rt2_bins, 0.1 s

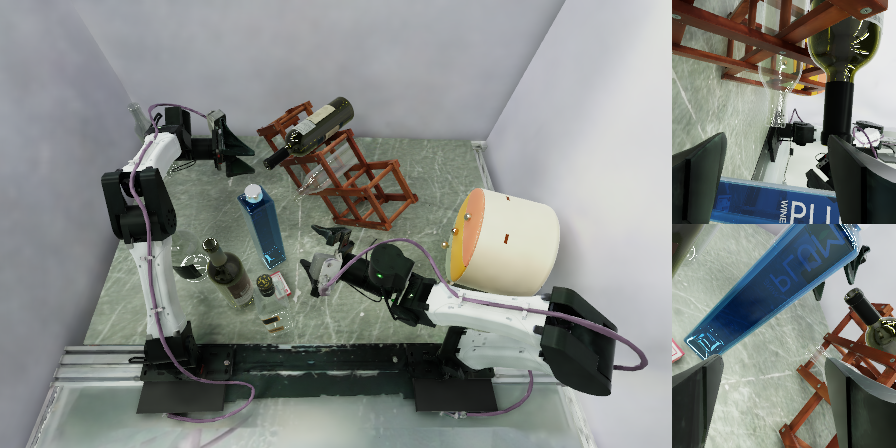R 204 25 219, 44 90 -6, 68 -29 68, 73. L 485 196 175, 19 -97 -17, -8 -18 98, 74. Camera -126 -3 854, 52 -4 -85, -1 -100 4

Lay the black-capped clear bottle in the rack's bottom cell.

0 118 126 132 133 140 128 36 128 128 128 128 128 128 37
